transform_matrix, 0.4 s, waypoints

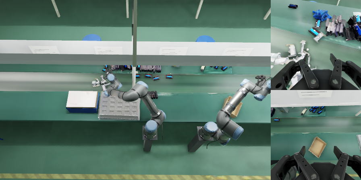R 307 -655 510, 46 1 -89, 0 -100 -1, 87. L 670 791 98, 56 18 -81, 30 -95 -1, 72. Camera -759 472 2286, 50 0 -87, 1 -100 1
right matrix: 0.886 -0.001 0.463 0.307 -0.008 -1.000 0.013 -0.655 0.463 -0.015 -0.886 0.510; gripper: 0.087
left matrix: 0.775 0.297 0.558 0.670 0.237 -0.955 0.179 0.791 0.586 -0.006 -0.810 0.098; gripper: 0.072

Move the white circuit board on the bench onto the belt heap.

right matrix: 0.887 0.001 0.463 0.307 -0.005 -1.000 0.011 -0.654 0.463 -0.012 -0.887 0.510
left matrix: 0.715 0.449 0.536 0.673 0.358 -0.894 0.270 0.786 0.600 -0.001 -0.800 0.071; gripper: 0.054
